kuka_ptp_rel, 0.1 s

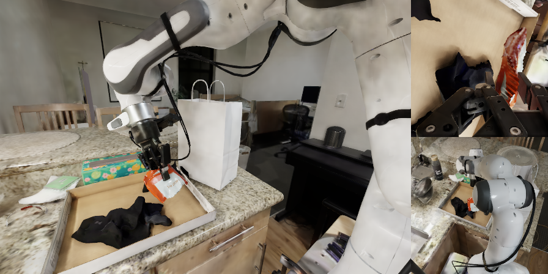R joints 5 22 26 -103 -3 97 -74, 443 265 135, -43 -14 -89, -85 -28 45, 33. Camera 21 425 401, 76 -57 -30, -59 -81 4

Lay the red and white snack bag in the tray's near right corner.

PTP_REL {A1 -0.11, A2 0.18, A3 -0.04, A4 -1.16, A5 -0.79, A6 1.17, A7 -1.00}
GRIP(32.4)
